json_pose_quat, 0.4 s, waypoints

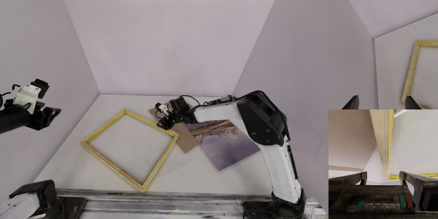R 405 22 64, 40 63 -67, -83 56 3, 57. L 245 432 294, 90 5 -44, -13 -92 -38, 55. Camera -89 6 590, 76 0 -66, 2 -100 1
{"right": {"position": [0.405, 0.022, 0.064], "rotation": [0.353, -0.425, 0.808, 0.203], "gripper": 0.057}, "left": {"position": [0.245, 0.432, 0.294], "rotation": [0.129, -0.835, 0.157, -0.512], "gripper": 0.055}}

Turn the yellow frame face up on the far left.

{"right": {"position": [0.410, 0.039, 0.057], "rotation": [0.354, -0.452, 0.792, 0.209]}, "left": {"position": [0.245, 0.432, 0.298], "rotation": [0.131, -0.832, 0.156, -0.516]}}
